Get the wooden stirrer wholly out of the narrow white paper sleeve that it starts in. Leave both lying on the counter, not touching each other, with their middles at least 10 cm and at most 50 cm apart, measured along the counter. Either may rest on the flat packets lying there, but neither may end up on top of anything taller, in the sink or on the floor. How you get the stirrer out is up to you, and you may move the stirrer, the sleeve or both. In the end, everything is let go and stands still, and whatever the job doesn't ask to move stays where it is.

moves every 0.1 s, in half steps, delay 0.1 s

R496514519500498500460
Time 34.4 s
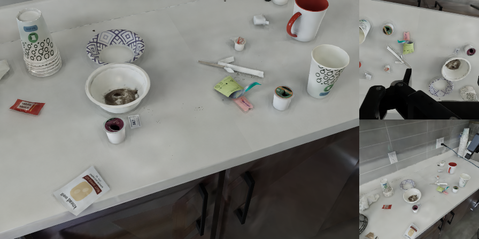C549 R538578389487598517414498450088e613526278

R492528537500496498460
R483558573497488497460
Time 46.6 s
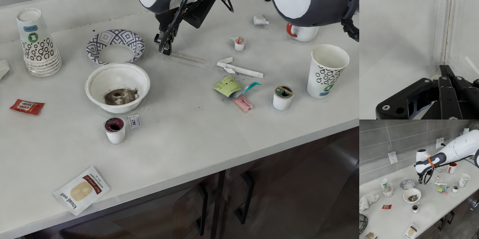C549 R493685472495600502464500407002e557571380

R493500506
R495500503
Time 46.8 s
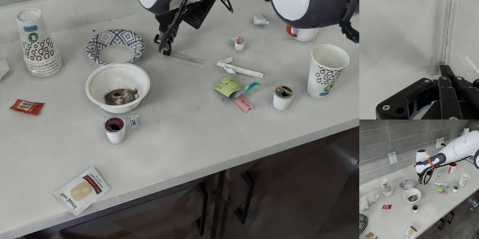C549 R493685472495600502464500407002e557572380

R495500503
R496502501
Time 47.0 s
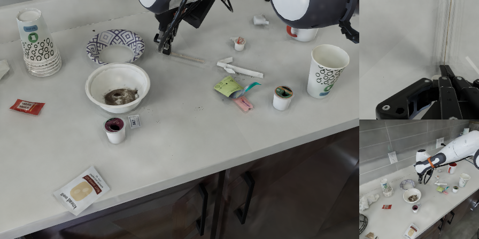C549 R493685473495600502464500407002e557572380

R496504501
R496502499
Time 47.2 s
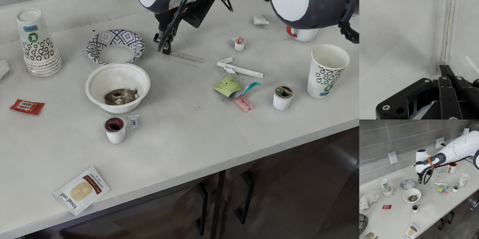C549 R493685473495600502464500407002e557572380

hold
hold
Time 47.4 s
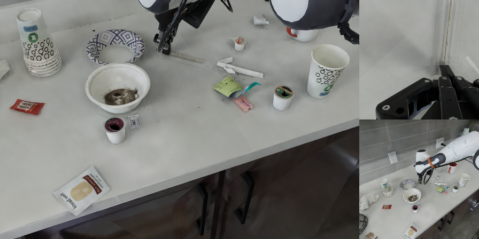C549 R493685473495600502464500407002e557573380

hold
hold
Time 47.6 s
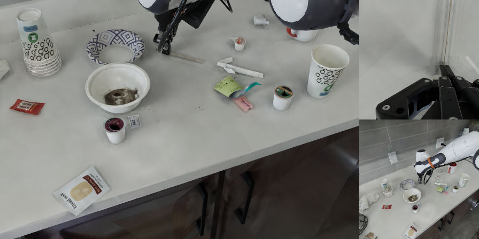C549 R492685473495600502464500407002e557573380

hold
hold
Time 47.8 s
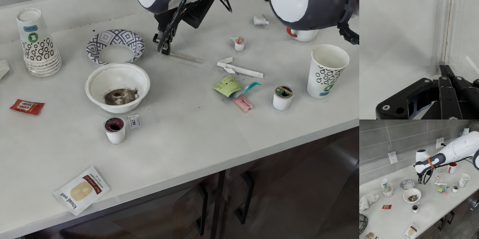C549 R492685473495600502464500407002e557573380

R502500500500500500518
R502500500500500500518
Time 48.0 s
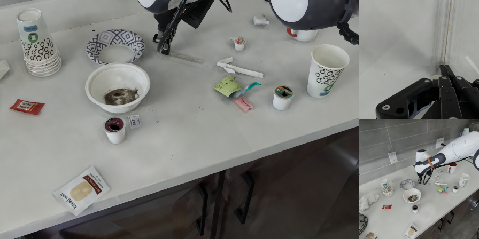C549 R492685473494600502464500407003e557573380

R502500500500500500515
R502500500500500500506
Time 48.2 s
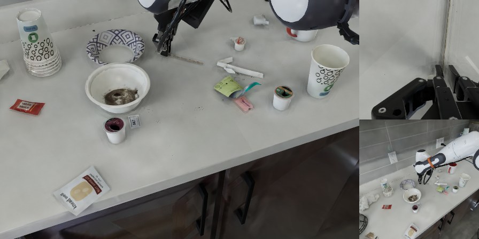C549 R492685473494600502464500407017e557573380

R502480500
R502460500
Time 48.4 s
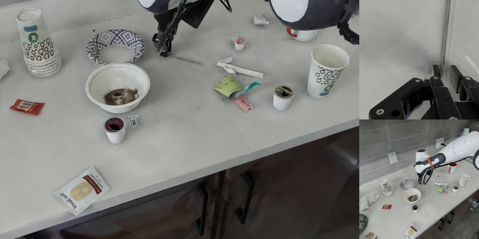C549 R492685473494600502464500407020e557573380

R507424496
R513392493
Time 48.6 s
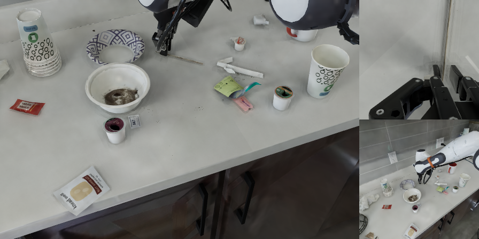C549 R492683473494600503464500407020e557572380

R526368486498500500540
R540356477498500500540
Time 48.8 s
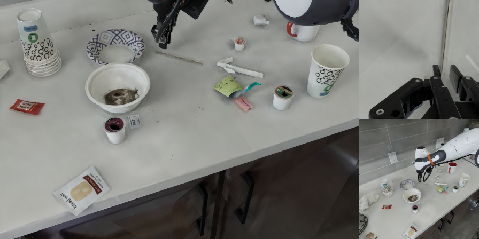C549 R492677474494600503464501407021e558569379

R554376468498500500537
R564398457496498499527
